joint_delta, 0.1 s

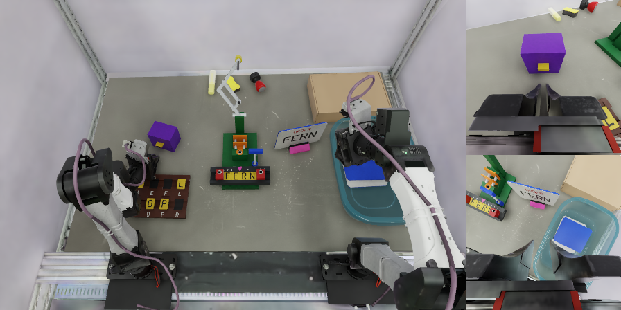R joints -1 59 57 -45 -18 -19, 272 -265 200, 64 31 -71, 44 -90 0, 39. L joints 15 108 14 79 33 9, 355 312 29, 92 -31 -24, -33 -95 -1, 11. Camera -167 8 959, 49 4 -87, 1 -100 -4

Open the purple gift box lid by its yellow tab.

R500500500500500500501 L481510531478481492499
